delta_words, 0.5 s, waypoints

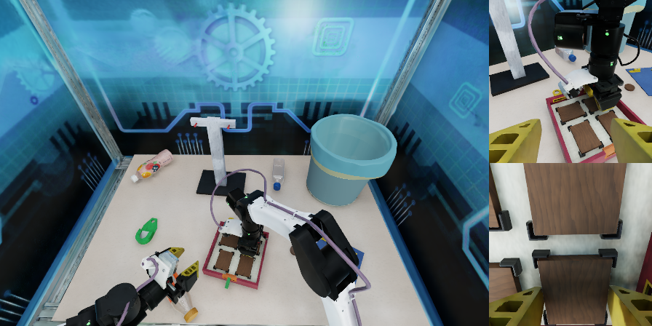R 13 776 358, 0 100 0, 26 0 97, 45. L -157 615 245, 58 18 79, 80 1 -60, 52. Camera 807, -1 72 69, 100 1 0

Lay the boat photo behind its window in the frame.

R right 1 up 1 near 1 open 15 L right 0 tipnear 1 close 1
